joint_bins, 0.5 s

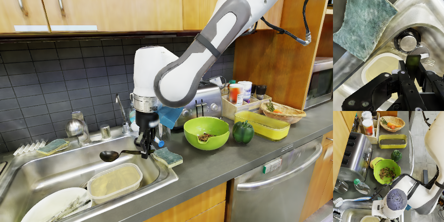R joints 19 27 23 -114 -18 146 7, 483 426 70, 10 10 -99, -71 71 0, 19. Camera -4 573 403, 85 -41 -34, -45 -89 -6

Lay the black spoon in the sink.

149 156 111 146 120 145 145 0
